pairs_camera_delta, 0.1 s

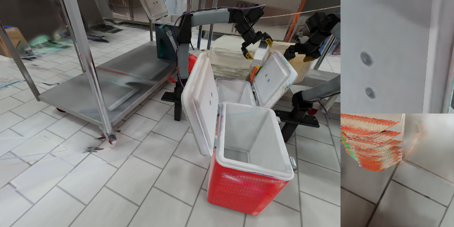R 681 -292 930, 0 36 93, 100 1 -1, 93. L 472 -325 898, 70 65 29, 67 -47 -57, 84. Camera 776, 1 -78 -62

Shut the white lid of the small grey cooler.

R: position x=-29 y=-25 z=-1 rotation rx=+0.0 ry=-2.0 rz=-1.5 | L: rotation rx=+0.1 ry=-0.1 rz=+0.0 grip=-1
